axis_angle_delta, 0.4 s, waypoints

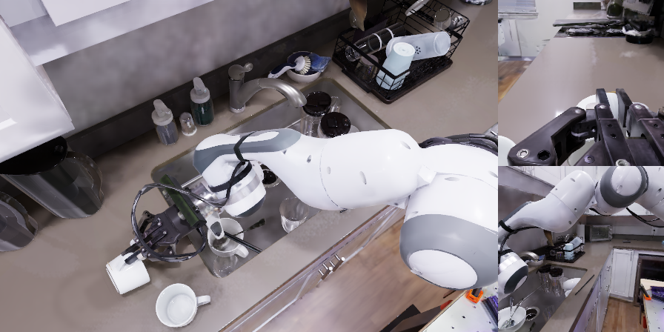R 615 536 125, -5 99 -12, 100 5 -1, 14. Camera 288 442 841, 44 -30 -85, -56 -83 0

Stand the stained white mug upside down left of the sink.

position: 2.8 0.1 -1.0; rotation: 0.87 0.00 -0.50 4.6; gripper: 0.0
